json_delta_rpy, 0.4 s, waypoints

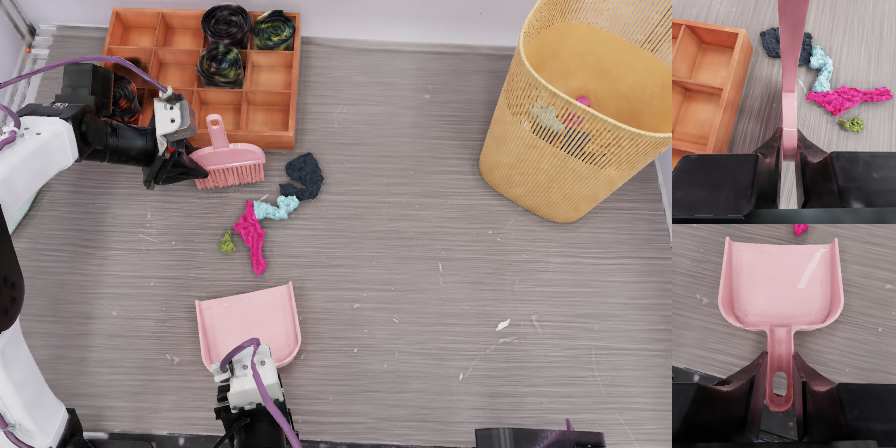R 102 63 76, 80 22 -56, 26 -96 0, 25. L 429 181 86, 20 -85 -49, -97 -22 0, 10. Camera 4 -33 863, 40 1 -92, 5 -100 2

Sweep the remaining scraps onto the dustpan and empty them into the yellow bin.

{"right": {"position": {"x": 12.6, "y": -2.0, "z": -0.4}, "rotation": {"roll": -2.3, "pitch": 3.2, "yaw": -0.8}, "grip": 0.00}, "left": {"position": {"x": -3.8, "y": -3.1, "z": -12.7}, "rotation": {"roll": -0.8, "pitch": 0.2, "yaw": -0.5}, "grip": 0.00}}
